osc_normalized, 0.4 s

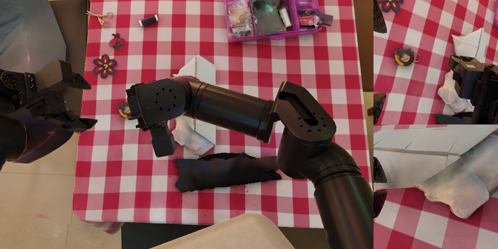R 490 30 58, 37 -25 -90, -9 95 -30, 11. L 441 230 165, 10 -53 -85, -98 -18 0, 82. Camera 189 16 995, 22 -1 -98, -7 -100 0

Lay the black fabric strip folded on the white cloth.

[-0.003, 0.002, -0.006, -0.002, 0.006, 0.002, 0.44, 0.000, 0.000, 0.000, 0.000, 0.000, 0.000, -0.77]
